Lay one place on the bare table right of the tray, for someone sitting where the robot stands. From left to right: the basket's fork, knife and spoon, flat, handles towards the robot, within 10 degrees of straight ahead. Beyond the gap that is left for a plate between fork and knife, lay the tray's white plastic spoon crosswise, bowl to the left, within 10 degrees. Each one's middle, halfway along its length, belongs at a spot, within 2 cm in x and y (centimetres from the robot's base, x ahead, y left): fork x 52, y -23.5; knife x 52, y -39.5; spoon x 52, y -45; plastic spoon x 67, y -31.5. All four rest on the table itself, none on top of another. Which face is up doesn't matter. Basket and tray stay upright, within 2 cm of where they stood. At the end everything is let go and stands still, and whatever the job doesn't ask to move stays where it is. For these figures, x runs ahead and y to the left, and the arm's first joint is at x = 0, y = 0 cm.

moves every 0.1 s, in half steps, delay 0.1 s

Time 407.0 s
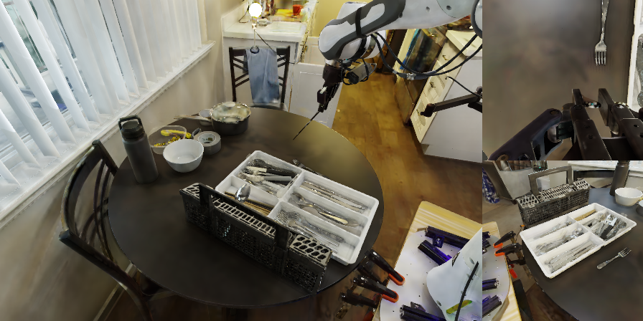C541 R572630470491599504435497424021e608523359

R551538592517500513490
R551548579514500509490
R549558568512498507490
R549564544511498506490
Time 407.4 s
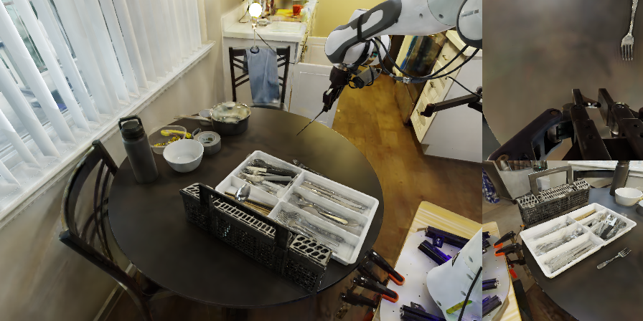C541 R579636480487599509434498425021e609526364

R548568525509496505490
R551558502507496503490
R554550482507496503490
R553542467507498503490
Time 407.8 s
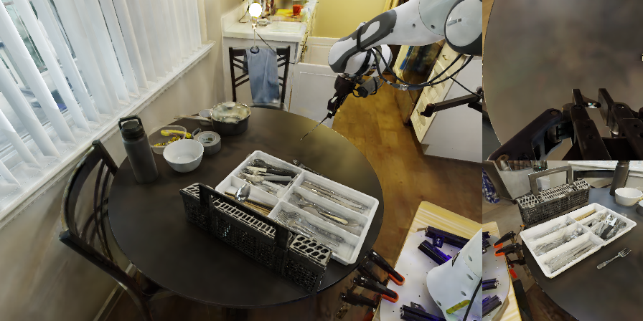C541 R586645482486599510434499425021e609529369

R554540459507498505490
R560548450507498503490
R565556441506498502490
R567562438506498502490
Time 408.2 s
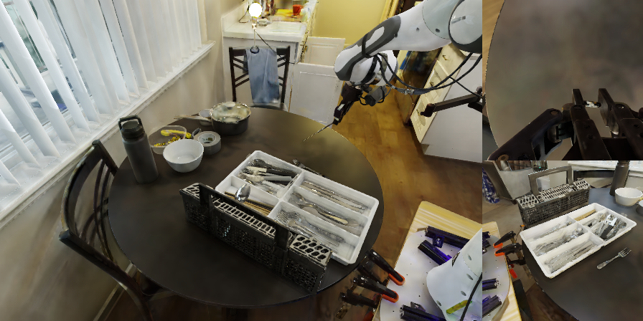C541 R593651479485598511434499425021e611529369

R565566435506498502490
R565568437506498502490
R562570438506498502490
R557576445506498500490
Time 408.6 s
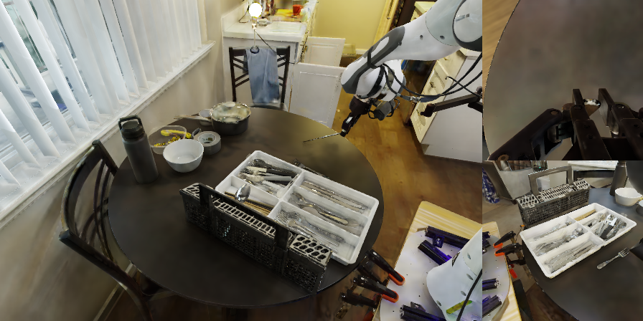C541 R601661472484598511434498425021e613529369

R555582450504496500490
R547586460505496498490
R541584471505498498490
R536576477505498498490
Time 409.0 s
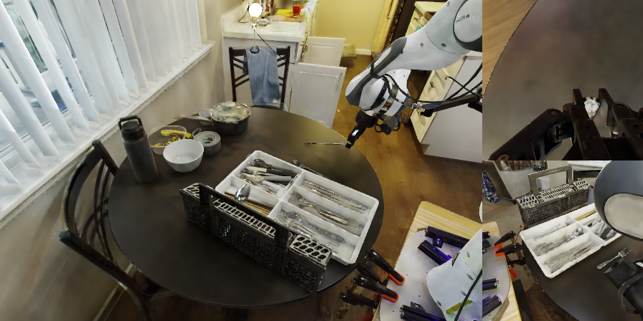C541 R606671466483598511434497425021e615530372

R530554484505498498490
R528544489505498498490
R524536492506498496490
R524534494506498496490
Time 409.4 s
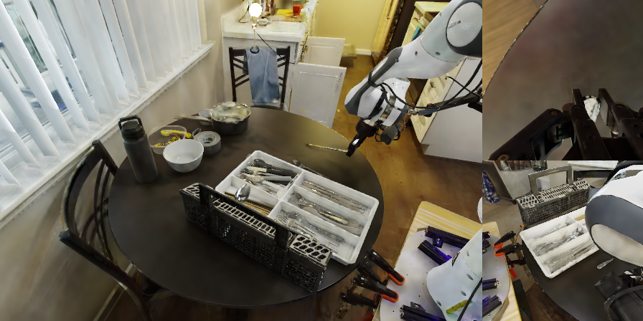C541 R608679463483598511434497425021e616534375

R524534494506498496490
R523532496507500498490
R525530497507500498490
R525530497505500498490
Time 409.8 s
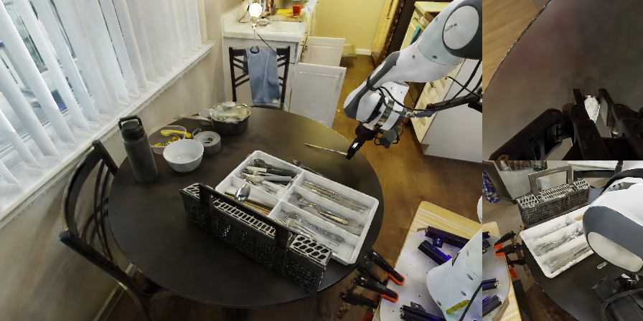C541 R608683463483598511434497425021e616535377

R525528497506498496490
R523524500506498496490
R523518502506498496490
R523514502505498498490
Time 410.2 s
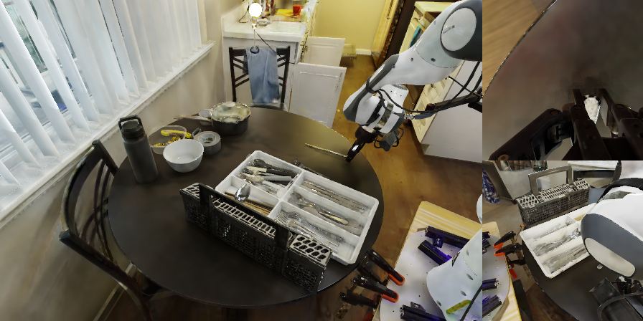C541 R608685462483598511434497425021e616537378

R523510502505500498490
R521508501507500498490
R521508501505500498490
R519506501505498498490
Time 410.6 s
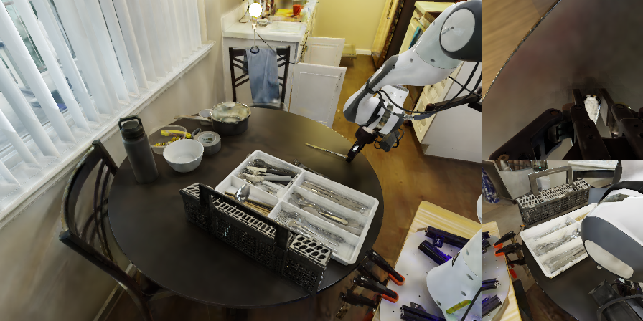C541 R609686462483598511434498425021e617537379

R513504499
R508500497
R501498496
R498498495
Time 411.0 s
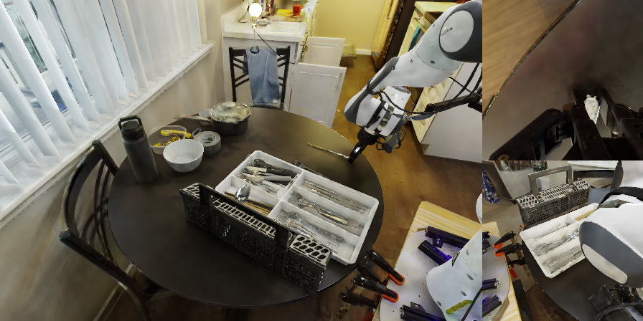C541 R611687463484598513435500424021e617538380

R498498495
R498498495
R498496495
R500496496
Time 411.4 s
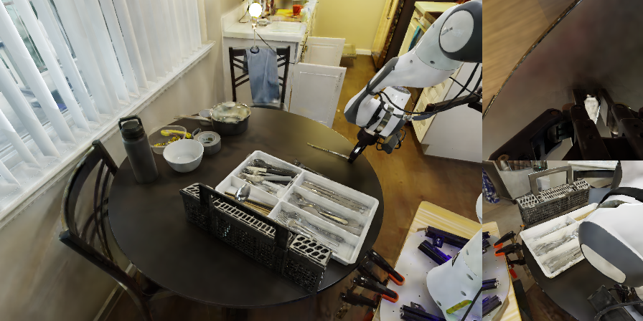C541 R611687463484598513435500424021e617538380

R499496497
R499496497
R499496497
R499496497
R501496498500500500514
R501496498500500500513
R500496500500500500513
R499496502500500500506
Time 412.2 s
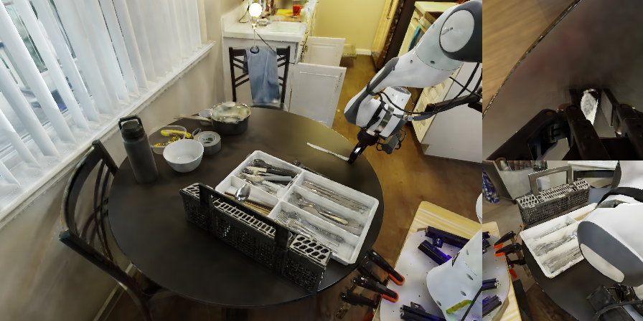C541 R611687462484598513435500424031e617538379

hold
hold
hold
hold
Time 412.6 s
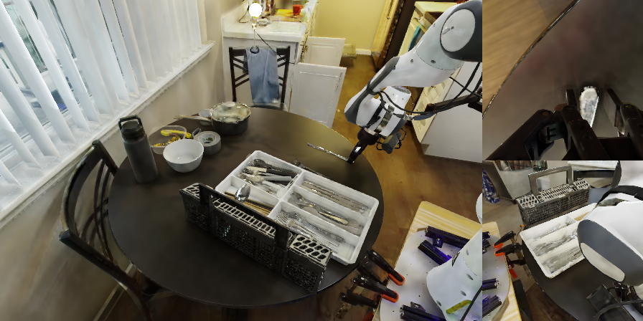C541 R611687462484598513435500424034e617537379

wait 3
R497456497496514500500
R493410495491526501500
R464382476487538499527
R435370456485544501527
R408378433483546500523
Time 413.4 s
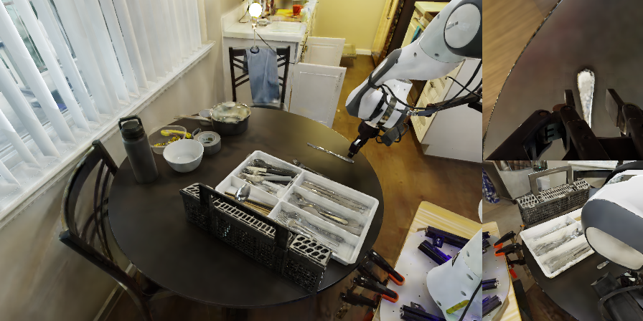C541 R609677463485598512427497432041e614532373

R396392418481548499514
R396402413482548497505
R400406415482548497500
R403408416482548497500
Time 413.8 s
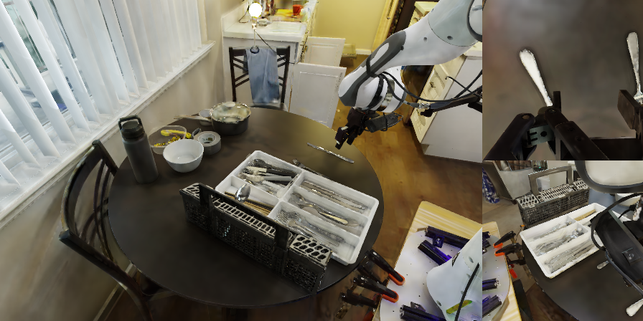C541 R592661454487599507414492450060e610523359

R405406419484550498500
R405404423484550498500
R405404423484550498500
R417418432485544499500
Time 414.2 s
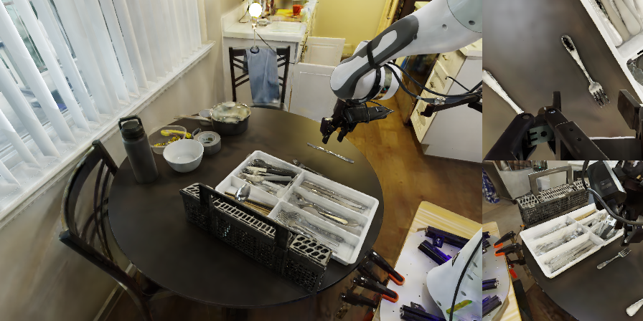C541 R575648442488599502405489471060e611517347

R428432441486540497500
R441448452489534496500
R440462456489532496500
R433472455489532496500
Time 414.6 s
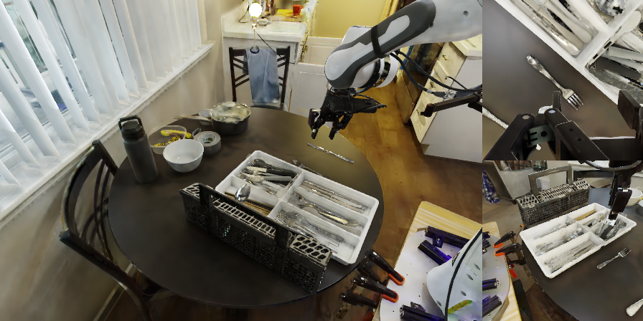C541 R562637433487599498401487490060e613514340

R447480469491526495500
R441486469491526495500
R437492468491526495500
R427494462491530496500
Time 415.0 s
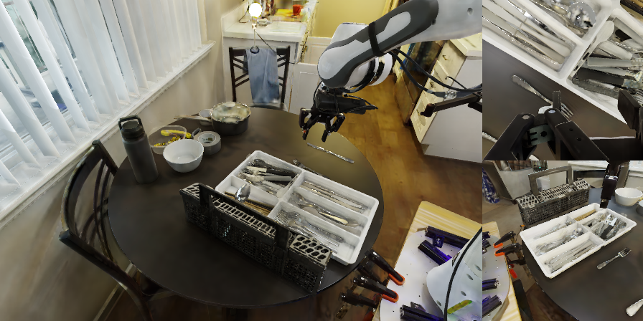C541 R553635426486599495401486503060e613513338

R418496458489530496500
R412496456489532496500
R409496457488532498500
R407498458488532498500
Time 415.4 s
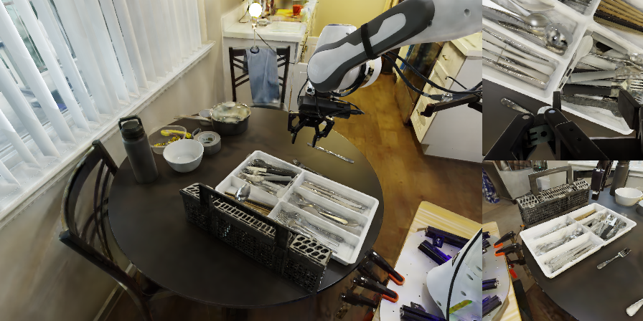C541 R542634419486599494402488516060e611513336

R406502460488534498500
R406506460486534497500
R403508461486534497500
R403510461486532497500
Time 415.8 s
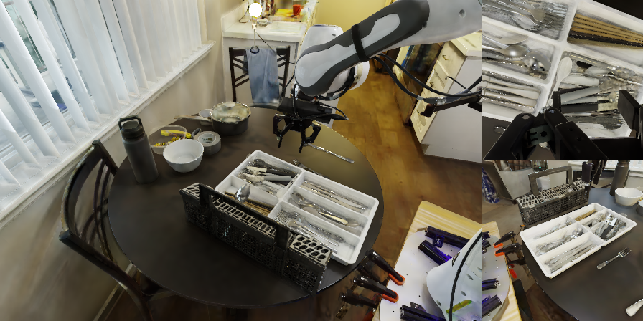C541 R530633411485599491405488530060e609513336

R403510461486532497500
R405510457486534497500
R409510453485534499500
R413510448485534499500
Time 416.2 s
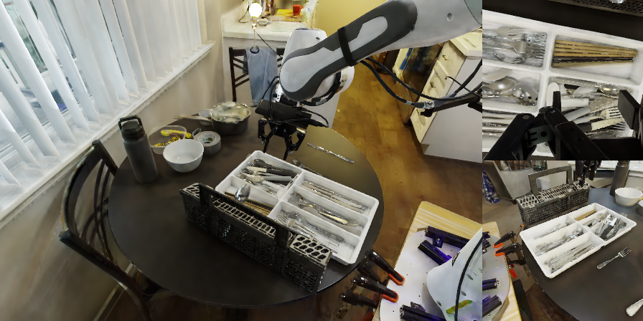C541 R518633403483598489410490543060e605514336

R417512443486534497500
R425512444488532498500
R432512448488528498500
R441512458492526499500
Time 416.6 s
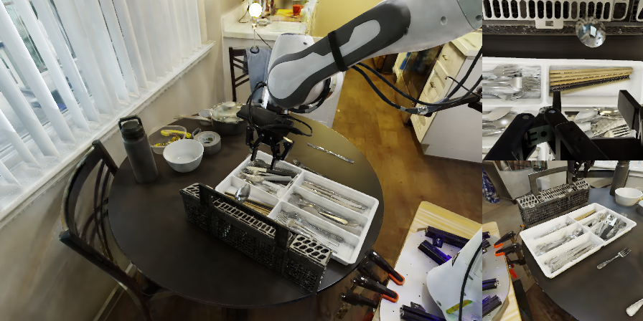C541 R508633393482597486417493556060e602515335

R455512479494520500500
R459512484496518500500
R462512488496516500500
R462512488496516500500
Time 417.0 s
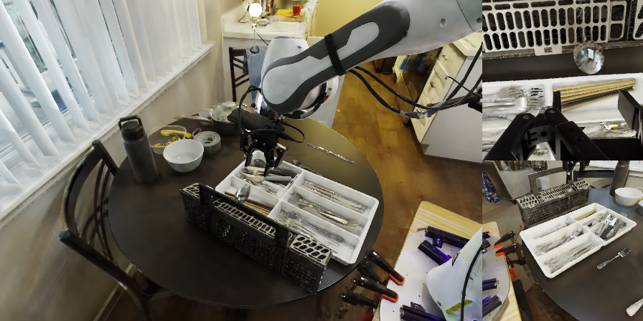C541 R504634387482597484421496562060e601515334

R462514488497514501500
R463514490497514501500
R465514491497512501500
R467514492497512501500
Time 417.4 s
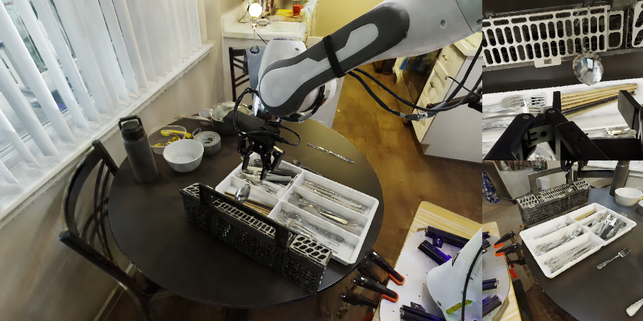C541 R502634384481597483424496565060e601515334

R467512492497512501500
R472512496498512499500
R475512499498510499500
R477512504500508500500
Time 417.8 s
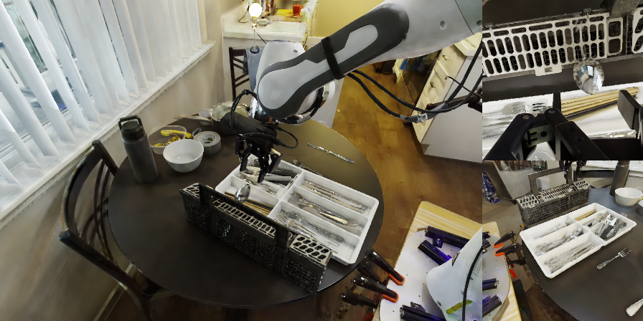C541 R500634382481597483425497566060e600515333

R478512507500508500500
R478512507500508500500
R478512507500508500500
R481512506
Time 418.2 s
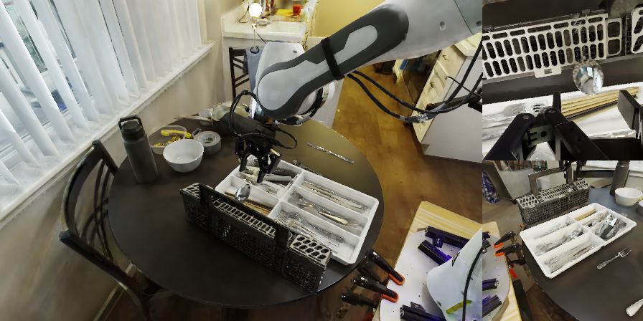C541 R500634382480597483426497568060e600516333

R483508504
R488504504
R495500502
hold
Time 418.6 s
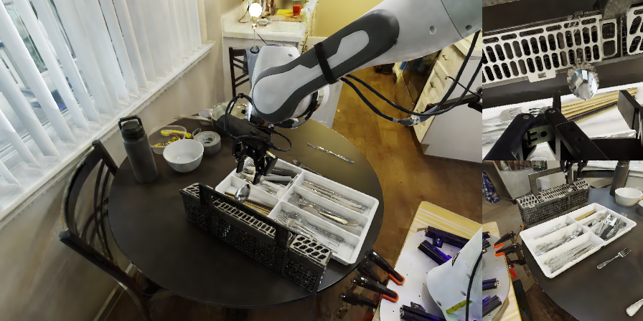C541 R498636382480597483428497569060e598516334

R503496499
R503496499
R504496500
R505498498
R505498498
R505498498
R505498498
R505498498
R498524493497498501500
R493544489497496503500
R493550489
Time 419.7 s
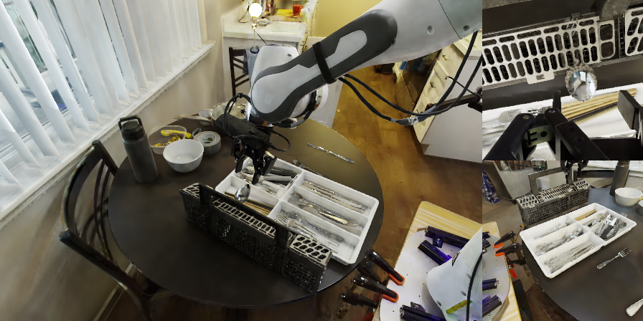C541 R497636382480596483428497570060e597517335

R490560492499494502500
R489558496502494501500
R488554498501494503500
R490544498501494503500
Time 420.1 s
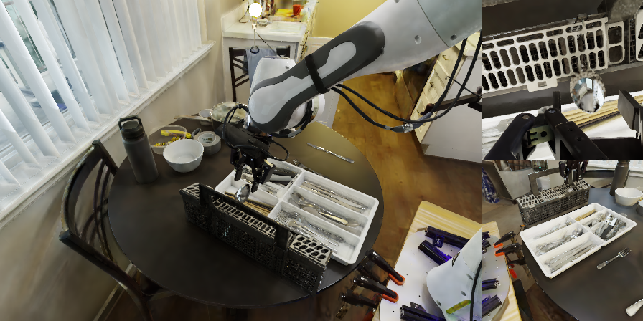C541 R496643380479596481428498570060e594518336

R490538498
R492532499
R492530499
R492528499
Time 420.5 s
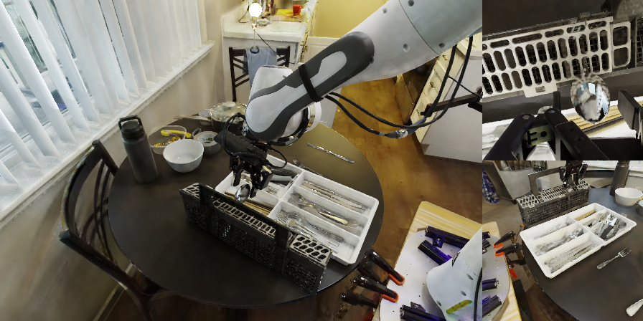C541 R495647380479596481428498569060e592520337

R492530499
R492530499
R494526500
R493520502
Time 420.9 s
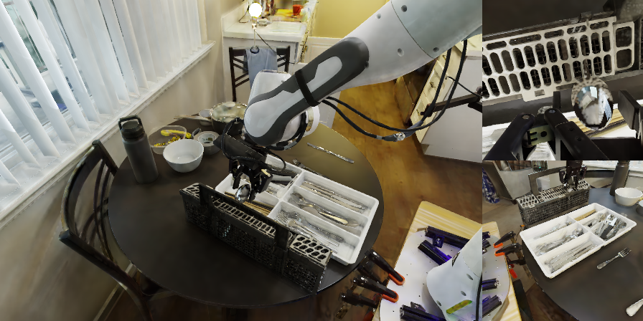C541 R495650379479596481428498569060e590521337

R495514502
R495510502
R495510502
R495510502
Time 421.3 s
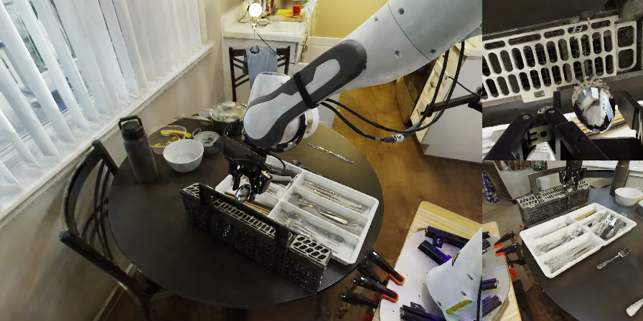C541 R495651379479596481428498569060e590521338

R495510502
R496508500
R497504501
hold
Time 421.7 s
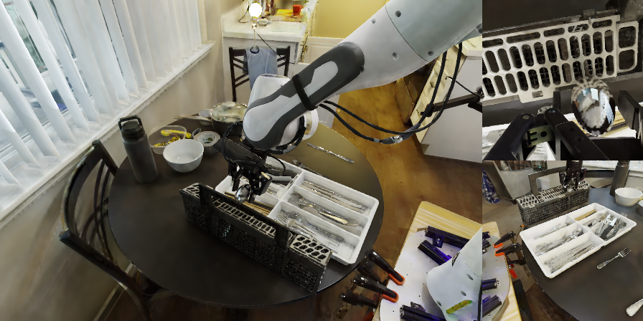C541 R495652379479596481427497568060e589521338

R497498501
R497498501
hold
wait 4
R500500500500500500460
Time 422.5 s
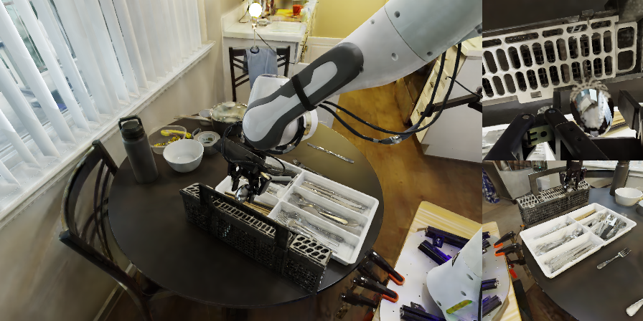C541 R494652379479596482426497568060e589522338

R500500500500500500460
R500500500500500500460
R500500500500500500460
R501500498499500497460
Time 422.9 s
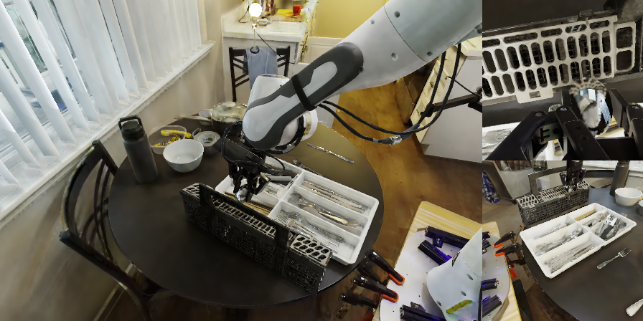C541 R494652379479596482426497568043e589522338

R501500498501500498460
R501500498501500498460
hold
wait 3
R502492501504490501490
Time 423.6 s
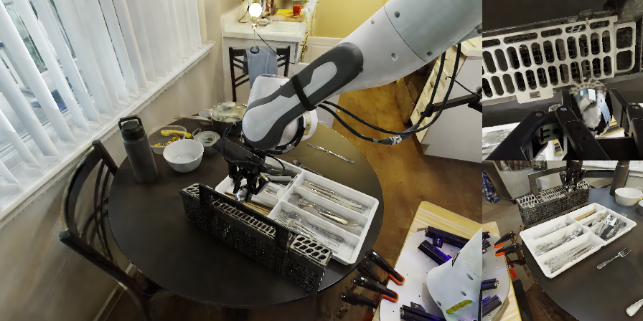C541 R494652379479596482426497568043e589522338

R501484503507480505490
R502478505512466509490
R502472505515456512490
R503468503517452513490
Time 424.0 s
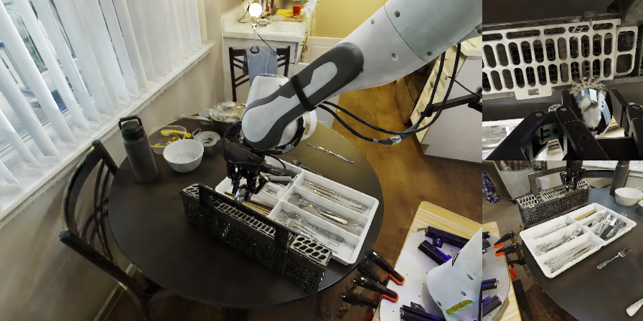C541 R493651379479596482420494560043e589522338

R503464503520448516490
R506460502520448516490
R507460503521448519490
R514460503521448519490
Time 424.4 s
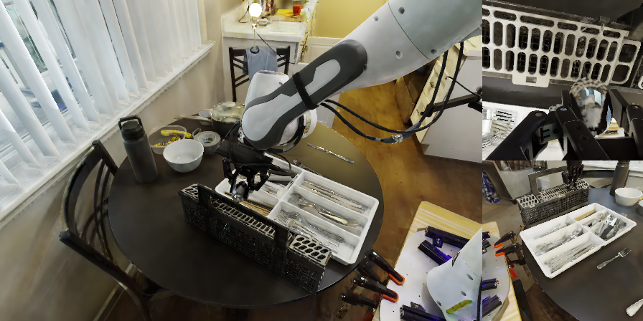C541 R492649379478596484409485538043e590521337

R516460504521446519490
R518460503521448519490
R520462503521448519490
R520464503523448519490
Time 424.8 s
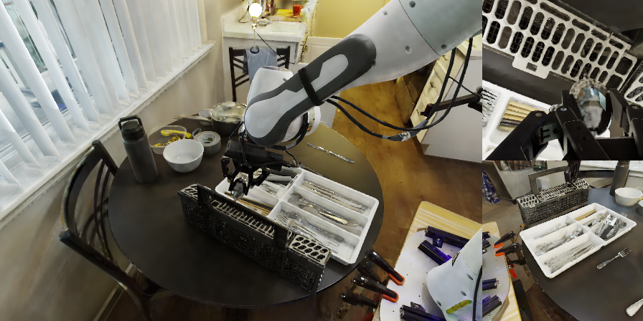C541 R491645379475596486404476511043e592519336

R521464501521448519490
R521464501521448519490
R523464502521448519490
R522464504521450519490
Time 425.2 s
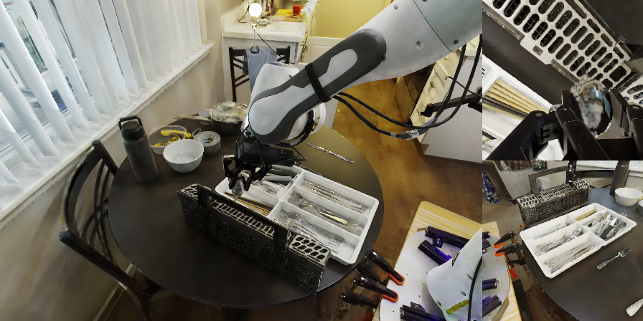C541 R491642379472595487406470483043e595518335

R522466504520450520490
R522466504520450520490
R524466505521448519490
R524466505523448519490
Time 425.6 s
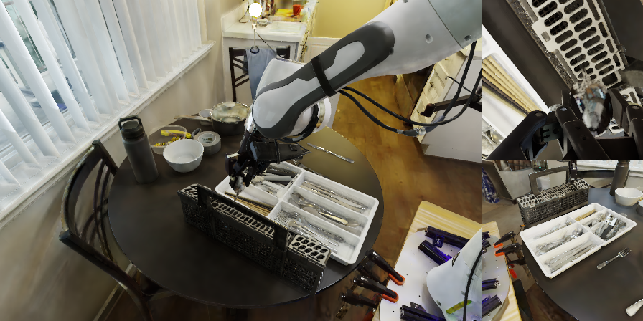C541 R492639379468594487417465457043e597517334

R522466504523448519490
R523468502521450519490
R523468502521450519490
R526464505518460515490
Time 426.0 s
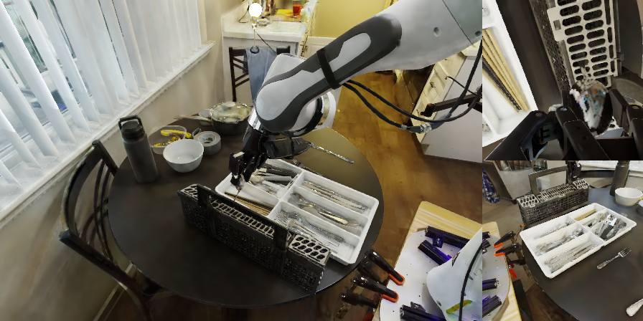C541 R492636380464592486434464434043e599516333

R527458508515470512490
R525450512509482510490
R525442514506488507490
R524438516502494505490
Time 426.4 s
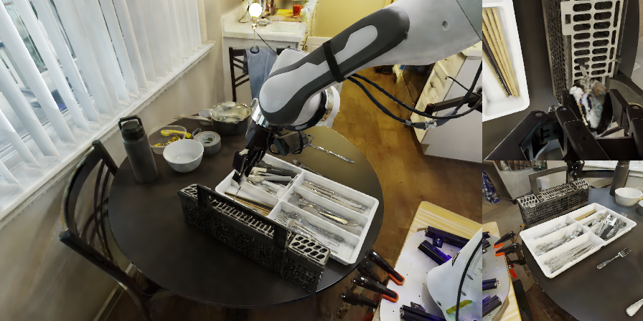C541 R493633381462591486445466424043e602515332

R523436517503496503490
R523436519
R522438521
R524440520
